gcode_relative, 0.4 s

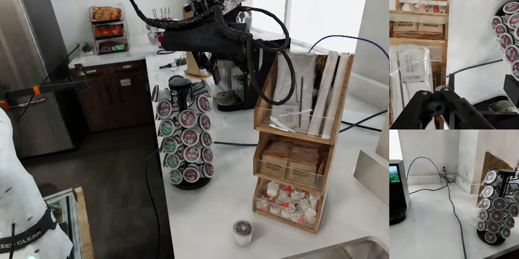R 491 -98 387, 32 23 -92, -58 82 0, 65. Camera 200 -547 572, 34 80 -48, 89 -44 -9

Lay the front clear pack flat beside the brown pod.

G91 G1 X43.0 Y-28.7 Z-0.8 A5.1 B-7.8 C4.0 S68.9
